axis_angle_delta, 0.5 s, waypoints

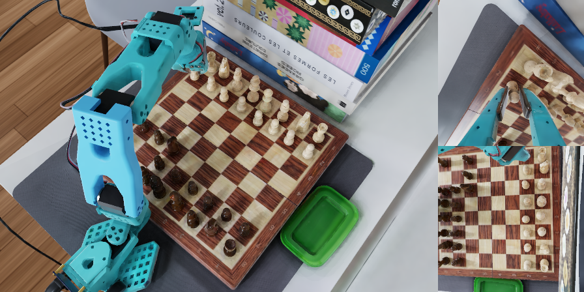R 262 104 57, 32 13 -94, 60 -79 9, 11. Camera -4 -174 548, 33 30 -89, 66 -75 -1

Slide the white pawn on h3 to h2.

position: 0.1 -0.1 0.1; rotation: 0.36 -0.53 -0.77 0.8; gripper: 0.2
